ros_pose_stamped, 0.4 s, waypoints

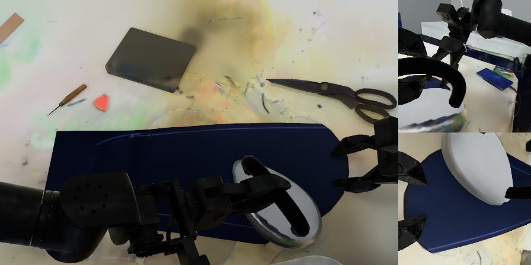R 380 -160 10, 2 65 -76, 100 -2 1, 51. L 304 -41 146, 26 -85 -45, -31 37 -88, 29. Camera 157 -3 849, 34 14 -93, 4 -99 -14
right_pose: {position: {x: 0.3801, y: -0.1600, z: 0.0096}, orientation: {x: -0.667, y: -0.660, z: -0.251, w: 0.239}}
right_gripper: {position: 0.0511}
left_pose: {position: {x: 0.3041, y: -0.0407, z: 0.1460}, orientation: {x: -0.206, y: 0.827, z: -0.523, w: 0.030}}
left_gripper: {position: 0.0287}

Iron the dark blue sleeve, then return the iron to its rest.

right_pose: {position: {x: 0.3784, y: -0.1623, z: 0.0056}, orientation: {x: -0.671, y: -0.657, z: -0.245, w: 0.239}}
right_gripper: {position: 0.0500}
left_pose: {position: {x: 0.3082, y: 0.0042, z: 0.1379}, orientation: {x: -0.228, y: 0.827, z: -0.513, w: 0.036}}
left_gripper: {position: 0.0000}
